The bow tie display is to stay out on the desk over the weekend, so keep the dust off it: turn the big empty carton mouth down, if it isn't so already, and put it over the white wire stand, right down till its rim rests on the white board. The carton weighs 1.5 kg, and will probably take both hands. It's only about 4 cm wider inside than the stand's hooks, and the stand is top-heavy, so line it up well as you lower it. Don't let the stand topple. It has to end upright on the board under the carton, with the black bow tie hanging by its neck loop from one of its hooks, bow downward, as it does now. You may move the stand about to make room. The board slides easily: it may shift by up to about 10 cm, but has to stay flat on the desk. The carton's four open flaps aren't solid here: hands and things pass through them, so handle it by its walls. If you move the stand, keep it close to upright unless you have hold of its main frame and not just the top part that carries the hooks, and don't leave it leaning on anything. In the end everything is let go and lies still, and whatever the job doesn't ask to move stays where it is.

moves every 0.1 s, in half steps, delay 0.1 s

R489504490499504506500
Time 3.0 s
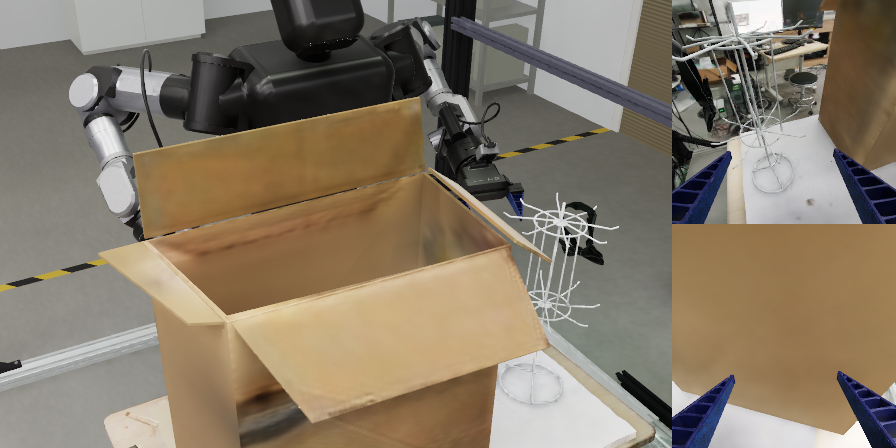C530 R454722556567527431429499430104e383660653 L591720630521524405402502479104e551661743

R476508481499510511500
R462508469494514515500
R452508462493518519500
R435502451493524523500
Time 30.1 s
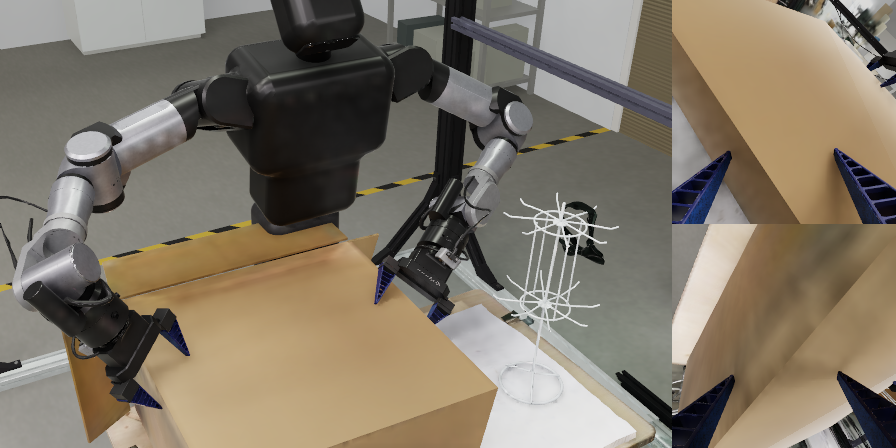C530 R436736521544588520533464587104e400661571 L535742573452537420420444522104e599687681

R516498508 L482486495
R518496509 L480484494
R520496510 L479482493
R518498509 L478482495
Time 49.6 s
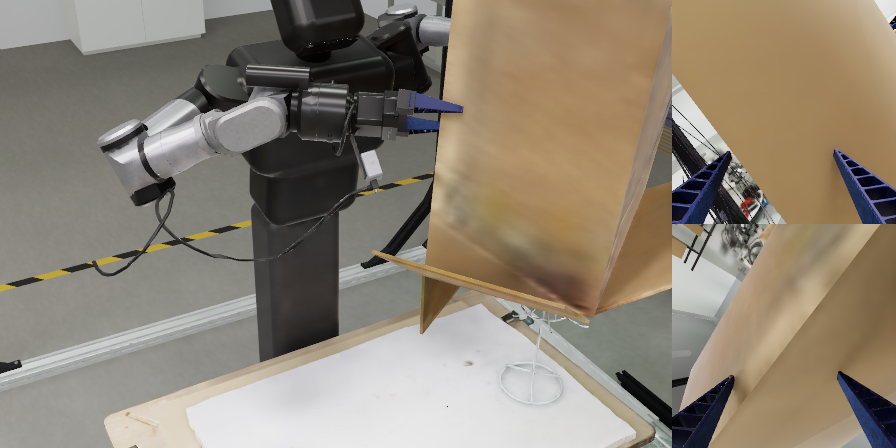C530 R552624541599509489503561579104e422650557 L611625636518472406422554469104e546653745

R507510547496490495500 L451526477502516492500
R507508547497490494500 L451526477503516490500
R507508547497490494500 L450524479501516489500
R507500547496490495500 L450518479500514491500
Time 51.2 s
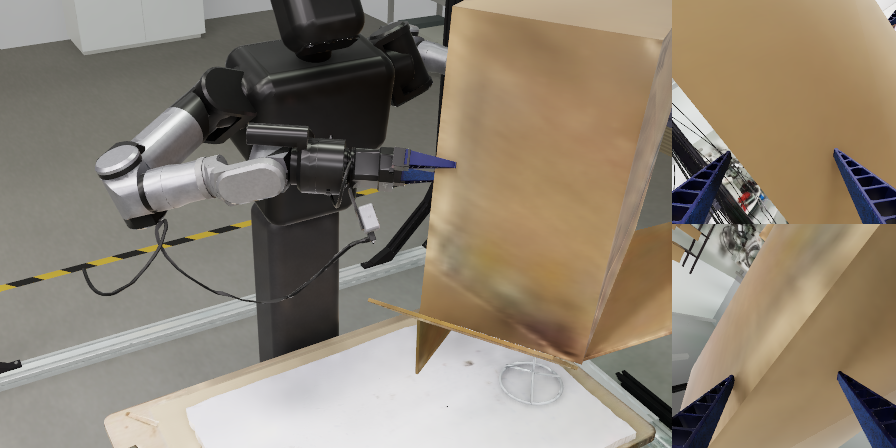C530 R552647542599508490504561579104e418663560 L610648637518474405422555470104e543664744

R508508545498490495500 L454514481500514491500
R510508546498490495500 L454514481498514490500
R510508546498490495500 L454514481497516492500
R508502545498490495500 L456508482497516492500
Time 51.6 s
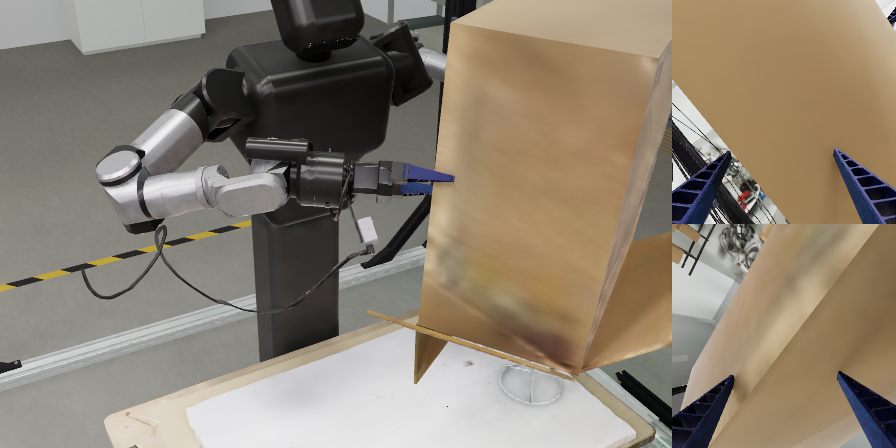C530 R551653542599508490504561579104e417666561 L610655637518474405422555470104e543666743

R509502543498490495500 L454508481498514490500
R509504543497490494500 L454510481498514490500
R510510541498490495500 L456512482498516490500
R510512541499492497500 L456512482498516490500
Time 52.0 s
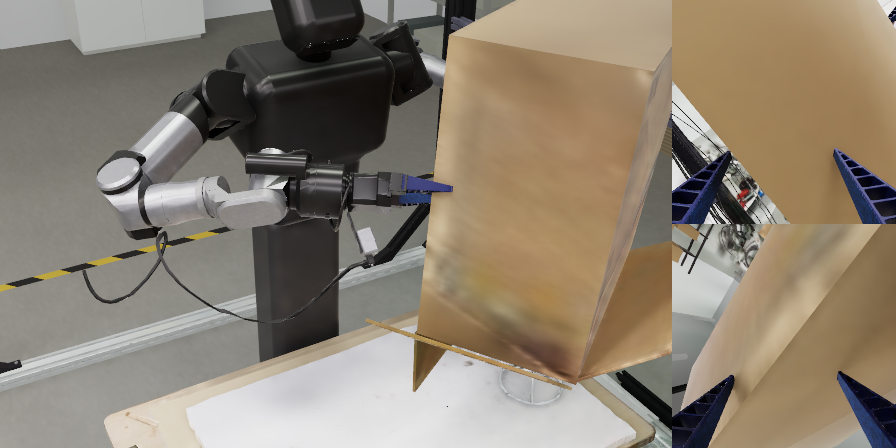C530 R551658542599507490504561579104e417670562 L610660637518475405422555471104e542668743

R509510539499492497500 L454512481498516490500
R508508540498490495500e509530509 L454510481497514492500
R509510539498492495500e511536510 L456510482496514491500
R510506537499492497500 L456506482496516491500
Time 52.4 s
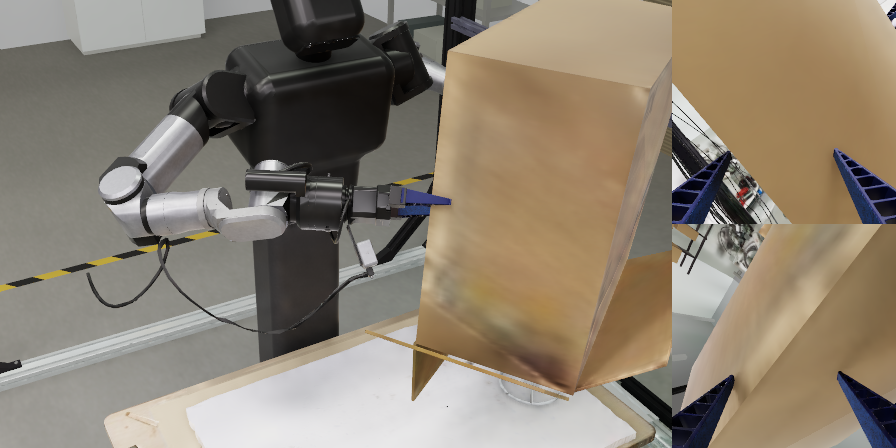C530 R551664543599506490504561579104e417674564 L610666637518475405423556471104e542670742

R510504537499490497500 L456506482497516492500
R510508537497492496500 L456508480497514492500
R508514536499492497500 L456510480497514492500
R510512537499492497500 L458508481495516493500
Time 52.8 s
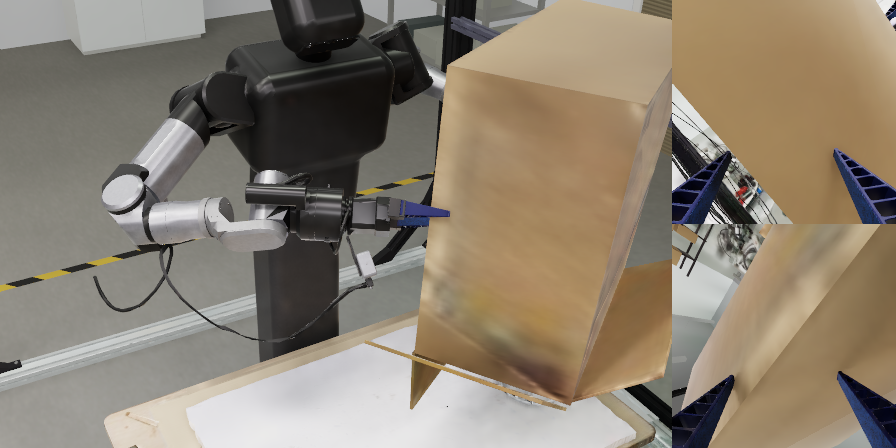C530 R551669543599507490504561579104e417679566 L610671638518476405422556471104e542673741

R510512537499492497500 L458508481495516493500
R510514537499492497500 L458510481497514492500
R511514535499492497500 L457510482497514492500
R511508535499490497500 L458504481495514493500
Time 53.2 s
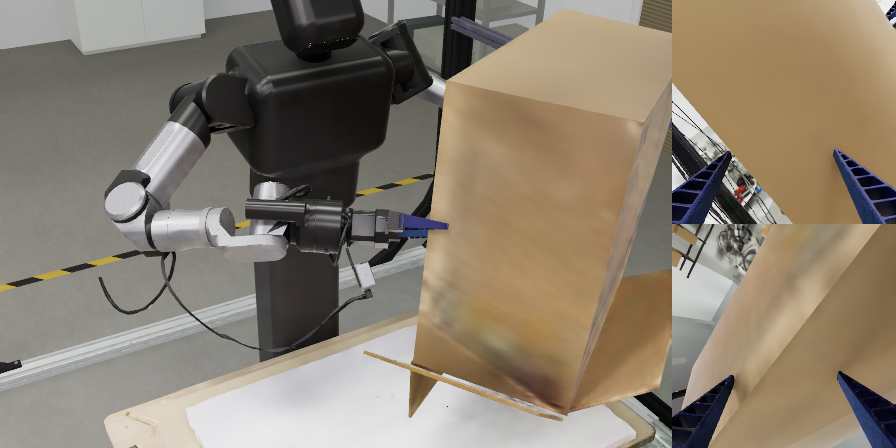C530 R551674543599507490504561579104e417683568 L610676638517476404422556472104e542675740

R511508535499490497500 L458504481495514493500
R511510535499492497500 L458508481496516491500
R510514537499492497500 L460512482497516494500
R510514537499492497500 L460512482497514494500
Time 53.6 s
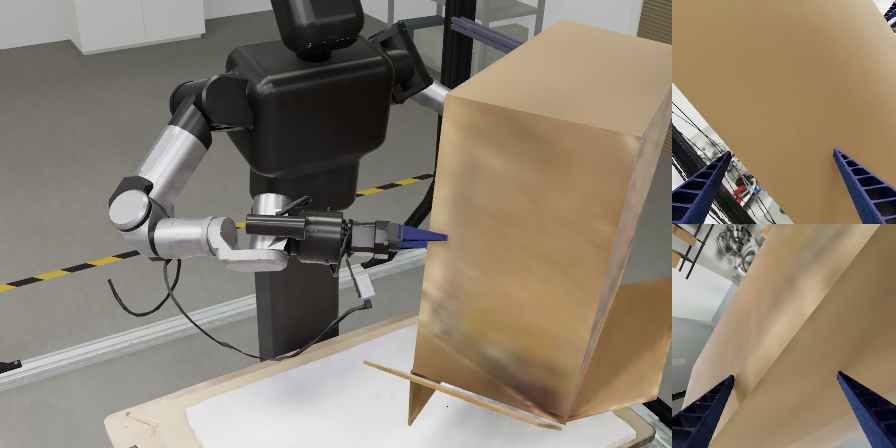C530 R551680543599507490504561579104e419688571 L610682638517476404422556472104e542678739

R510514537501490498500 L460510482495514493500
R512512538499490497500 L461510480495514493500
R512514538499490497500 L461512480497512494500
R512508538499490497500 L461506480497512494500
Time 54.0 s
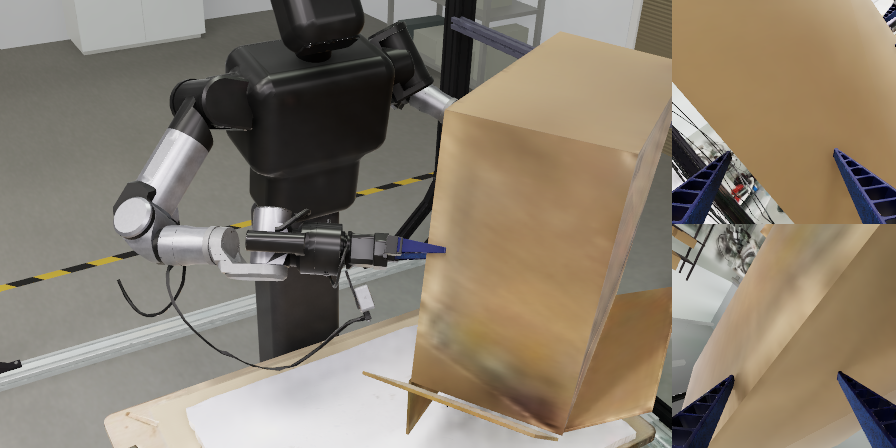C530 R551686543599507490504561579104e420693575 L609688638517476404422556472104e543681738

R514508539501490498500 L463504481495514493500
R513510540499490497500 L463506481495514493500
R513514540499490497500 L463512481497514494500
R513514540501490498500 L460512482495514493500
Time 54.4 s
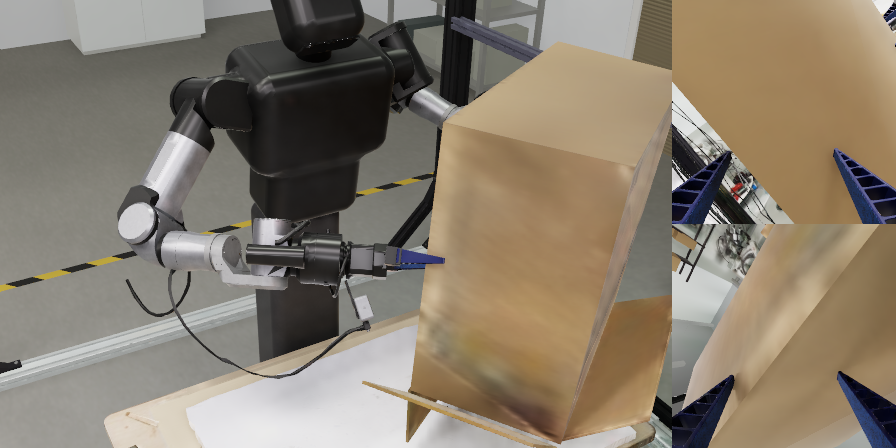C530 R551691543599507489504561579104e421696578 L609693638517477404422556473104e543683737

R513514540501490498500 L461512480495514493500
R513514540499490497500 L463512481497512494500
R514512543499488497500 L464512482497512494500
R515506541499488497500 L463506481494514495500
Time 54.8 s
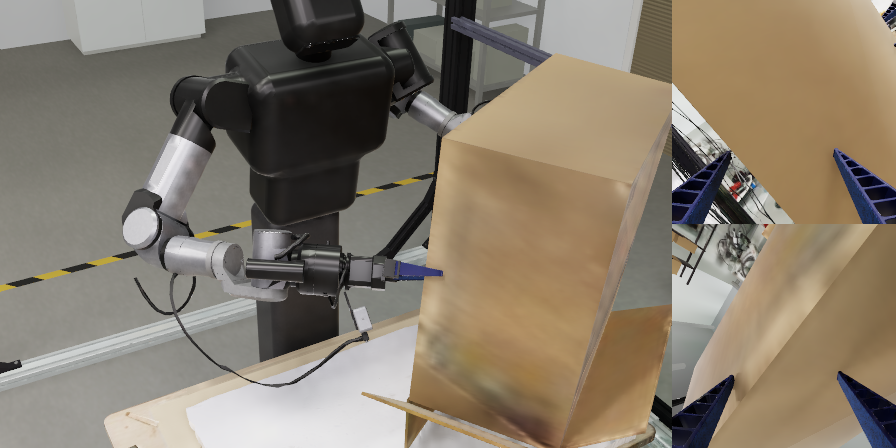C530 R550697543599507489505561579104e422700581 L609699638517477404422556473104e543686735

R515508541499488497500 L464508479494514495500
R515512541499488497500 L464510479495512493500
R516514544499488497500 L464512479495512493500
R516514544499488497500 L464512479495512493500
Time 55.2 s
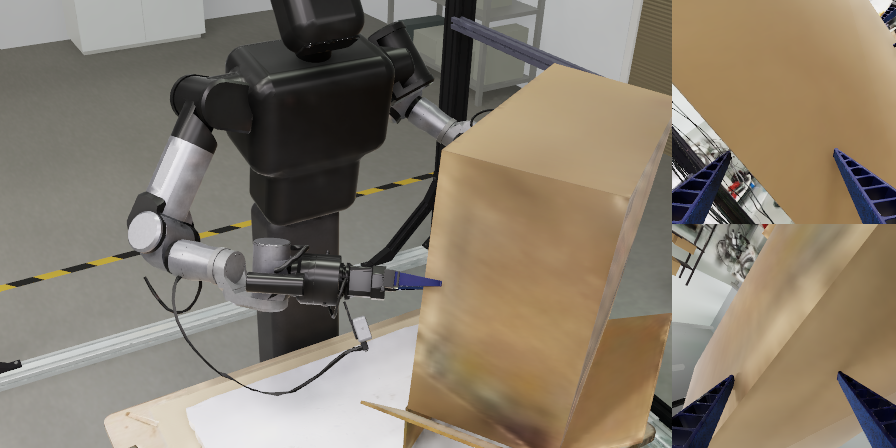C530 R550702543599507489504561579104e424703584 L609705638516477404422556473104e544688734

R516512544499488497500 L464512479494512495500
R516512547499488497500 L465514480496514495500
R516512547499488497500 L465514480496514495500
R517508545499488497500 L464508479495512493500
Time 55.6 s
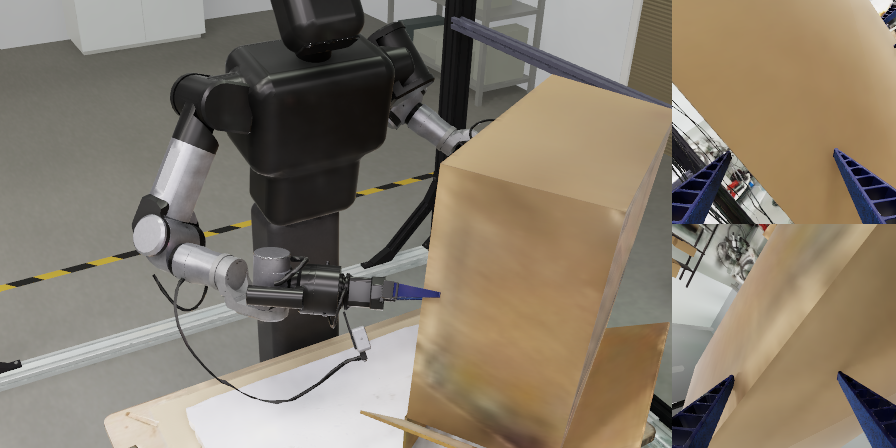C530 R550707543599508488505561579104e425705587 L608710639517477404422556473104e544691732

R517506545499488497500 L462508478495512493500
R517508545499486497500 L465510477494512495500
R516512547499486497500 L465514477496512495500
R518512548499486497500e521518520 L465514477496514495500
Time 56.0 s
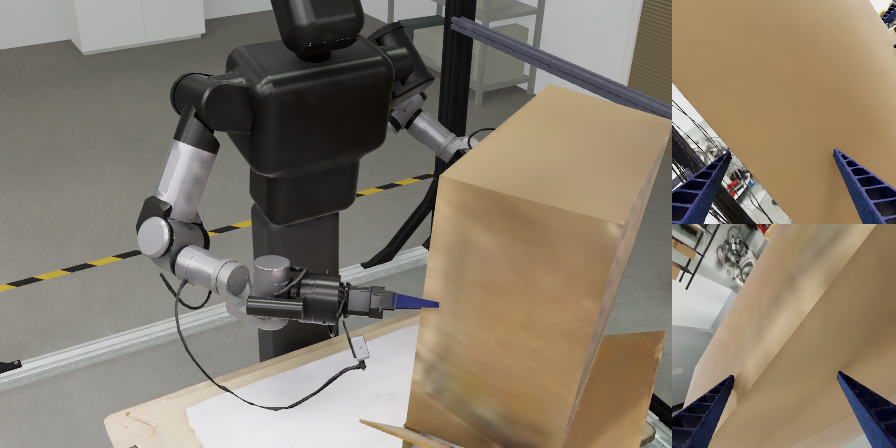C530 R550713543599509488504561579104e427707590 L608716639517477404422556473104e545694729

R518512548500486496500e523516521 L465514477495514493500
R518512548498486495500 L465514477495512493500
R518512548497486496500 L465514477494512495500
R520504549499486497500 L465508477494512495500
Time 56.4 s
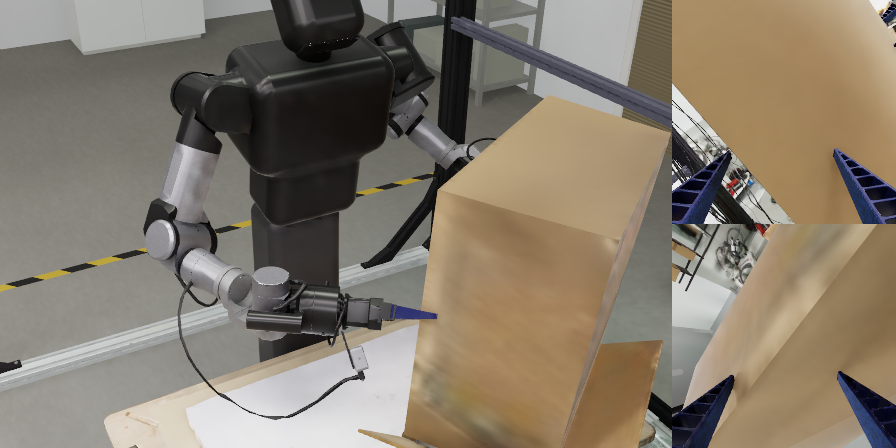C530 R549719543599509488504561579104e429710593 L608722639517477404422556473104e546697727

R520504549499486497500 L465506475494514495500
R522504549498486495500 L465508475496514495500
R520504549498486495500 L464508474496512495500
R520500549497486496500 L463504476494512495500
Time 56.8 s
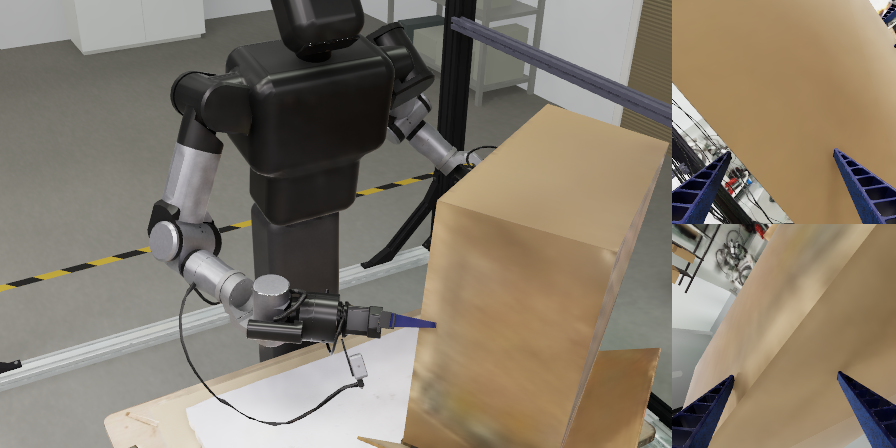C530 R549724544599509487505561579104e431711594 L608726639517477404422556473104e547699725

R522496549497486496500 L464502474494514495500e514508491
R522496549498486495500 L465500475496514495500e515506492
R523494550498484495500 L464500474496512495500
R523492550498484495500 L464498474494512495500
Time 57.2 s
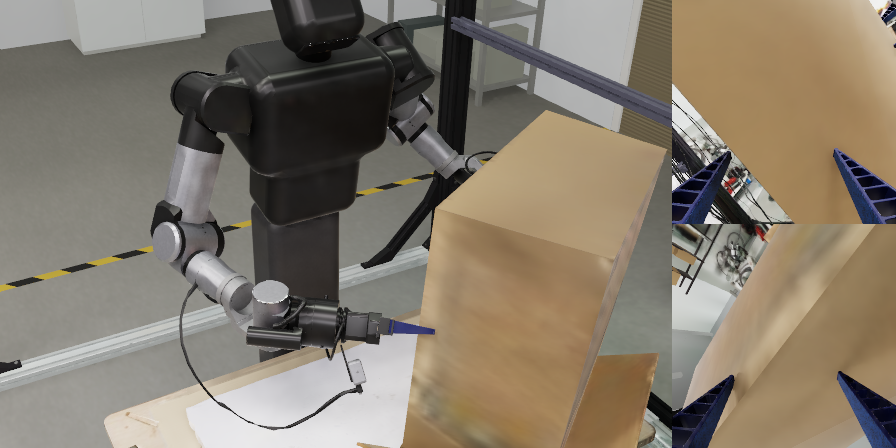C530 R549728544599509487505561579104e432712596 L607729639517477404422556473104e549700724

R523490550498484495500 L464498474494514495500
R524486549498484495500 L465494475494514495500
R524486549496484495500 L465496475494512495500
R526484550497486494500 L466496474494512495500
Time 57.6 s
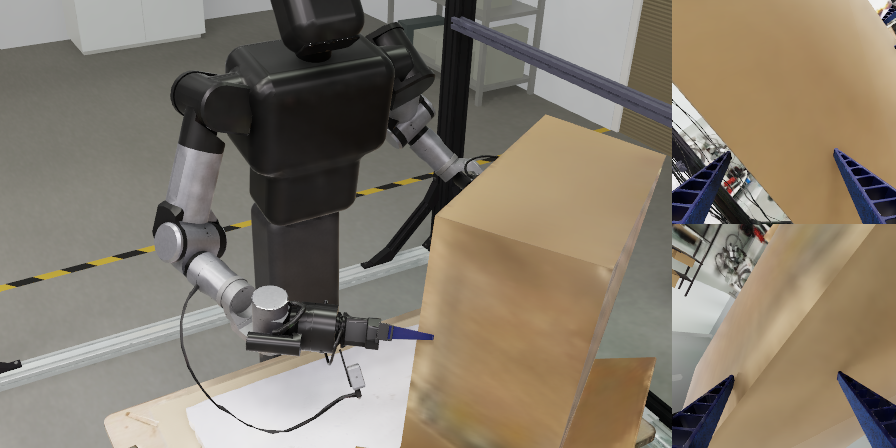C530 R549730544599510487504560580104e433712596 L607732639516477404422556473104e549701722

R525484551497486494500 L466494474496512495500
R523486550498484495500 L464492474496514495500
R523486550498484495500 L464496474496514495500
R525486551497484494500 L464498474494512495500
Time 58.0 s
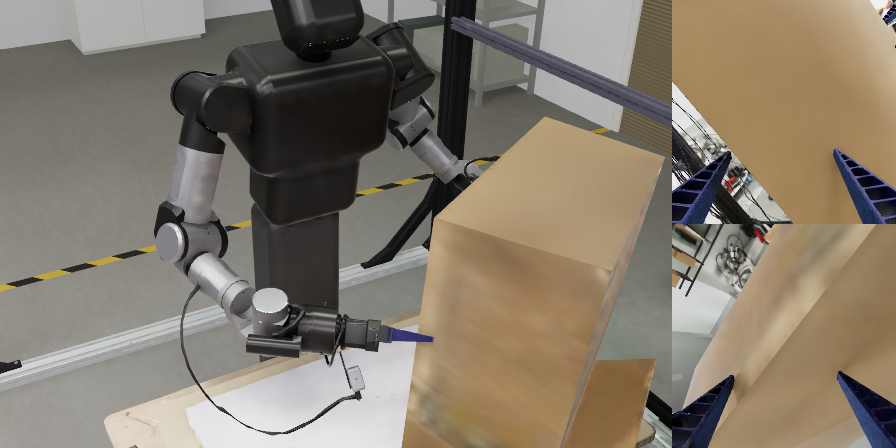C530 R549732544599510487505560580104e434712597 L607733639517477404422556473104e549702721

R525484551497484494500 L464496474494512495500
R525486551498484495500 L464496474496514495500e514502494
R525486551498484495500 L466496474496514495500e517502493
R527488552498484495500 L466500474496512495500
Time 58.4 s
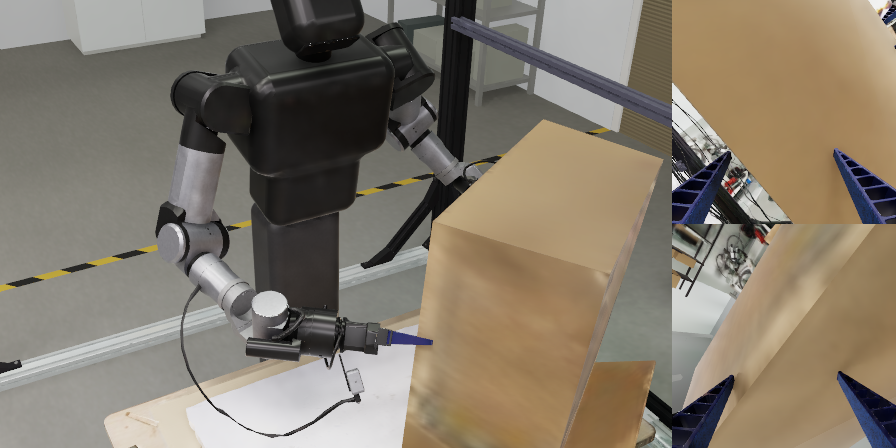C530 R548733543599510486505560580104e434713597 L607734639516476404422557473104e551702721

R526484554497484494500 L465498475495512497500
R528482555497482494500e505498494 L467496476496512498500
R526480554498482495500e504498493 L467496476496512498500
R536476566498480495500 L470496475496510498500
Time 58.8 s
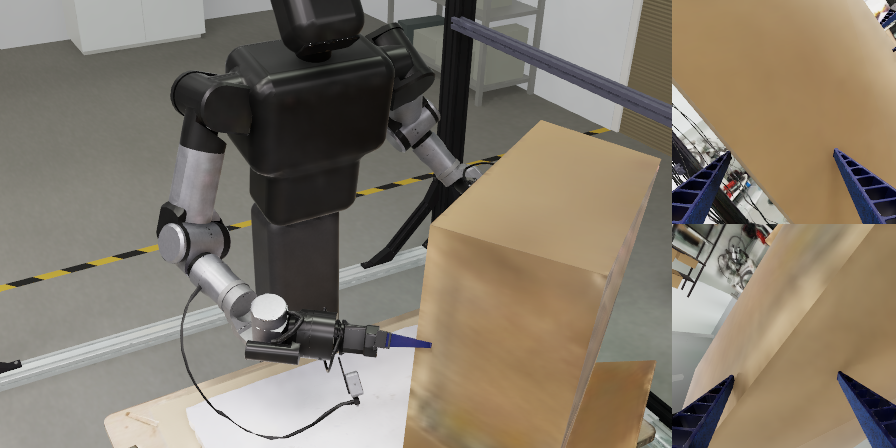C530 R548734542598510485506560580104e435713597 L606734638514475404422557474104e552702720

R537478568496480495500 L478498482499506497500
R529484562496482495500 L471496478497510496500
R527484561496482495500 L468496479497510496500
R528484559497482496500 L468496479497510496500
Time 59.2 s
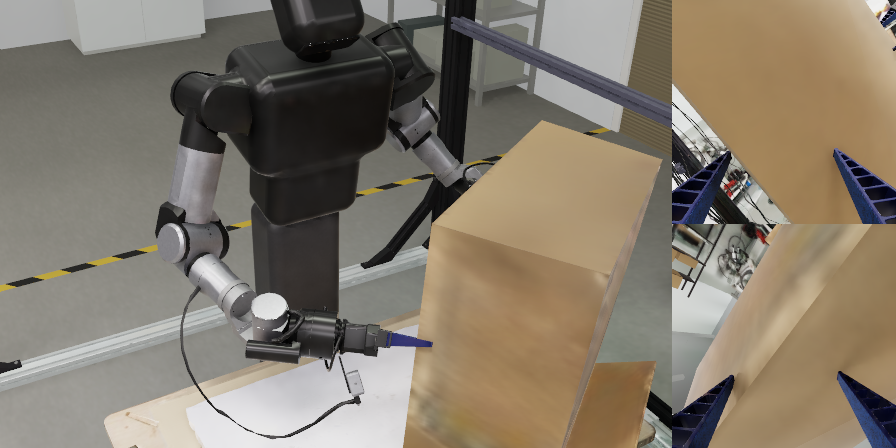C530 R548733543599509486506560580104e434712596 L606734638515475404422557473104e552702720

R528484559497482496500 L469496477497512496500
R530484560496482495500 L469496477497512496500
R530484560496482495500 L469496477497510496500
R528484559497482496500 L469496477497510496500
R528484559498482495500 L469496477496512498500
R523484550498482495500 L476496485496512498500
R518482539497482496500 L485496494499510497500
R515480528497484496500 L493496501499510497500
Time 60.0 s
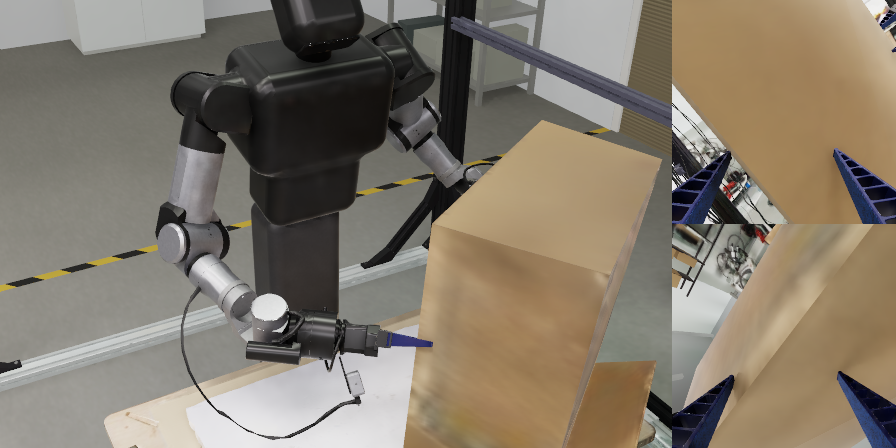C530 R548733543599509487505560580104e435712596 L607734639514475404422557473104e552703720

R510482516497486496500 L497494505497508496500
R504484505497490496500 L504494509497506496500
R504486502497494496500 L502496505
R466464492 L496474534500494500500
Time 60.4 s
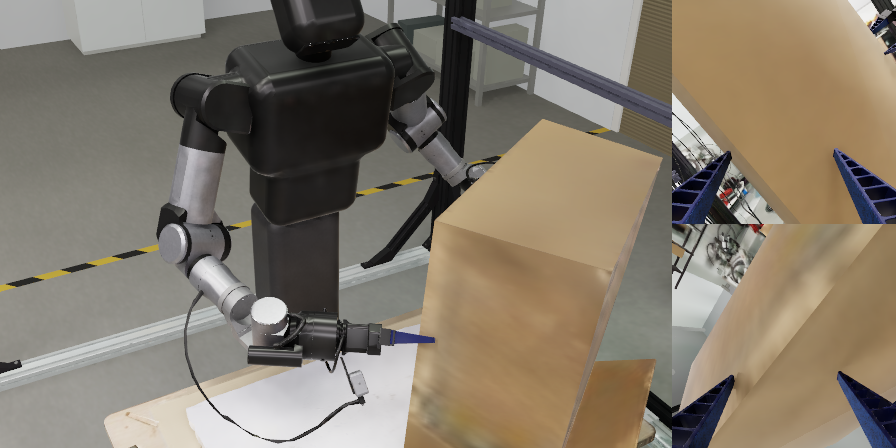C530 R549732544599508493501561579104e434711593 L607734640510473404422557476104e554701720

R430440482 L489452564502486501500
R417426486 L474436572502480501500
R423422505 L463428558500480500500
R458452507 L475456532500488500500e450456535
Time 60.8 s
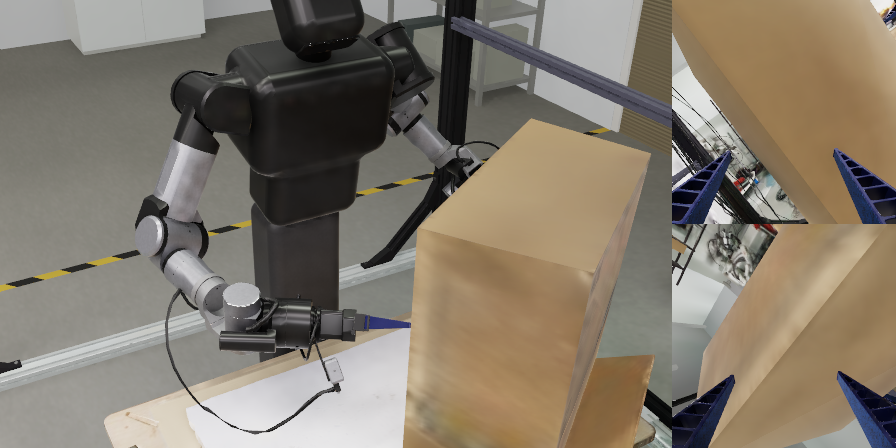C530 R536720542600507494500561579104e424708592 L604723652520474406424557468104e545694729

R490484502 L493486510e493482514
R501496503
hold
hold
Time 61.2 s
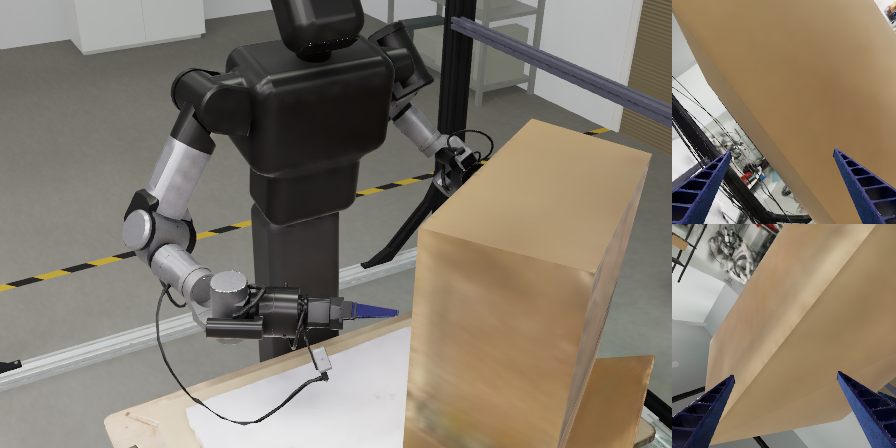C530 R532716542600507494500562579104e419706593 L602719654523474406425557466104e539690733

hold
hold
hold
hold
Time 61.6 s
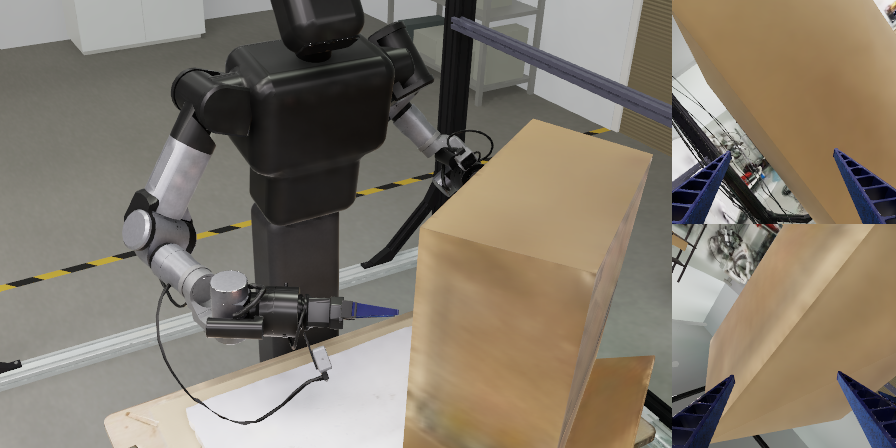C530 R532716542600507494500562579104e419706593 L602719654523474406426557466104e539690733

hold
hold
hold
hold
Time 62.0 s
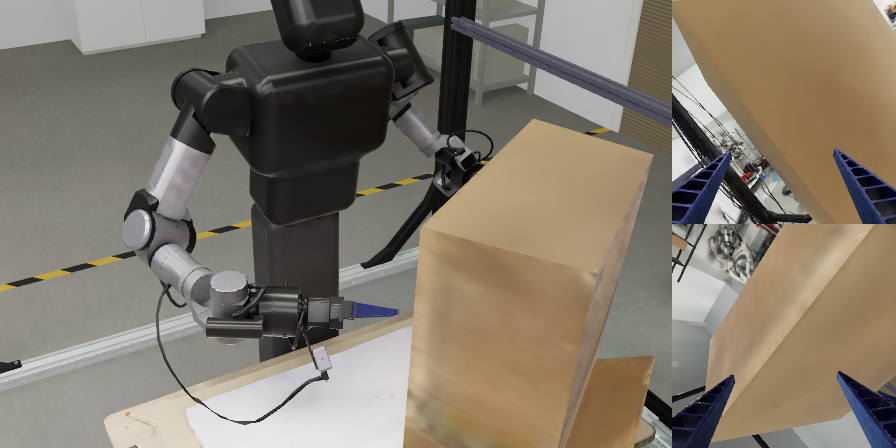C530 R532716542600507494500562579104e419706593 L602719654523474406426557466104e539690733

hold
hold
hold
hold
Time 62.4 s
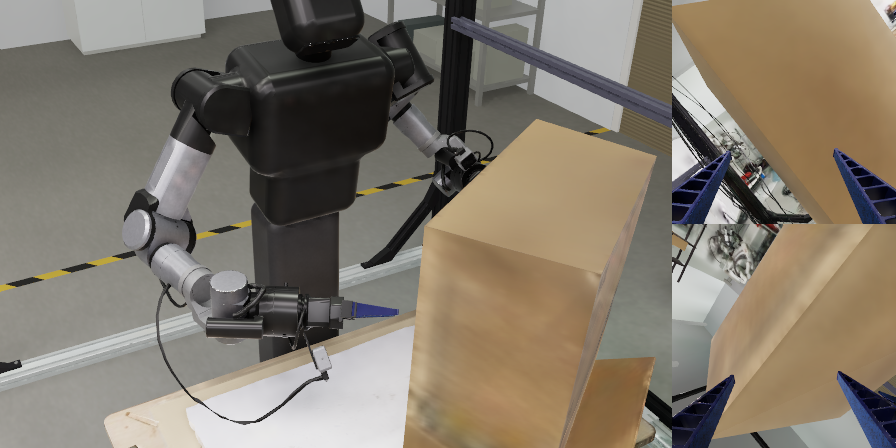C530 R532716542600507494500562579104e419706593 L602719654523474406426557466104e539690733

hold
hold
hold
hold
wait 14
done
